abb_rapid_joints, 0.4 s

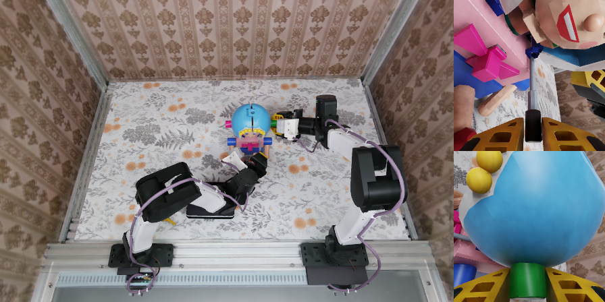R joints 4 100 57 4 -56 -83, 406 -135 158, 37 86 -35, 70 0 72, 24. L joints -64 116 48 54 -37 -74, 307 -84 101, 88 -42 -22, 0 -45 89, 11. Camera -154 6 958, 49 2 -87, 0 -100 -3
T_ROB_R: MoveAbsJ [3.8,99.7,57.3,4.2,-56.4,-83.4], vmax, fine, tool0;
T_ROB_R: g_MoveTo 23.7;
T_ROB_L: MoveAbsJ [-64.0,116.3,48.4,53.9,-37.2,-73.7], vmax, fine, tool0;
T_ROB_L: g_MoveTo 11.2;

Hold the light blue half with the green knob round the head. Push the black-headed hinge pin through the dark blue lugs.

T_ROB_R: MoveAbsJ [3.9,100.6,59.1,1.6,-56.2,-83.0], vmax, fine, tool0;
T_ROB_R: g_MoveTo 0.0;
T_ROB_L: g_MoveTo 0.0;
